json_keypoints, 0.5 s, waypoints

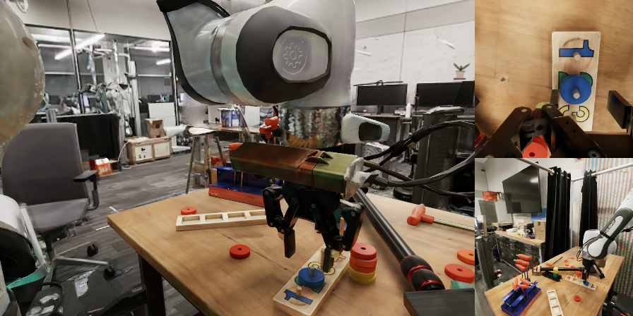R 383 -82 49, 2 2 -100, -20 98 2, 50. Camera 65 -308 277, 63 75 -21, 76 -65 -2
{"arm": {"points": [381.2, -84.2, 168.6, 390.3, -116.0, 48.1, 376.1, -47.5, 49.2]}}

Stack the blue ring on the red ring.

{"arm": {"points": [384.2, -85.8, 148.1, 391.8, -120.5, 28.2, 377.2, -51.8, 28.0]}}
